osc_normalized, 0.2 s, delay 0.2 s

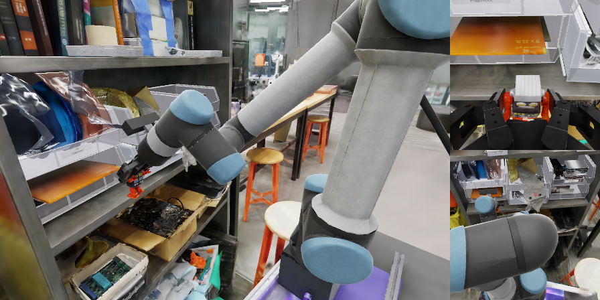R 400 306 481, 70 20 -69, 27 -96 0, 54. Camera -145 532 769, 63 -68 -38, -73 -68 0

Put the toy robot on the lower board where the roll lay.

[0.001, 0.001, 0.003, 0.000, 0.000, 0.000, 0.67]
